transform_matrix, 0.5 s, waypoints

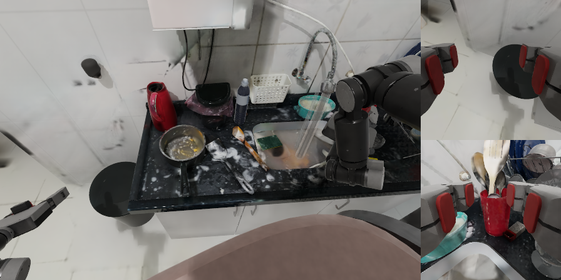R 387 -833 163, 45 -89 -10, -89 -44 -9, 61. L 615 425 -45, 74 3 -67, 3 -100 0, 106. Base. Head -24 52. Camera 71 -30 707, 57 -25 -78, -41 -91 0
right matrix: -0.037 -0.891 0.452 0.387 -0.132 -0.444 -0.886 -0.833 0.991 -0.092 -0.102 0.163; gripper: 0.061
left matrix: 0.675 0.033 0.737 0.615 0.020 -0.999 0.026 0.425 0.738 -0.003 -0.675 -0.045; gripper: 0.106
base: 0.000 0.000 0.000
head: -0.420 0.902

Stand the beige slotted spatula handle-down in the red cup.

right matrix: -0.027 -0.892 0.450 0.383 -0.154 -0.441 -0.884 -0.825 0.988 -0.093 -0.125 0.163
left matrix: 0.680 0.035 0.733 0.615 0.023 -0.999 0.027 0.425 0.733 -0.001 -0.680 -0.045
head: -0.416 0.900
